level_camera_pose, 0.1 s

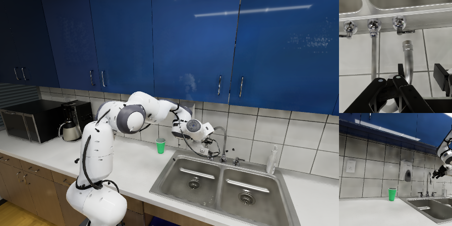R 230 552 1012, 33 64 69, -89 -3 45, 47. Camera 824, 0 32 95, 100 0 0
R558638503533564569411497545047

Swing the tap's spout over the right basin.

R559640503535565568411500546048
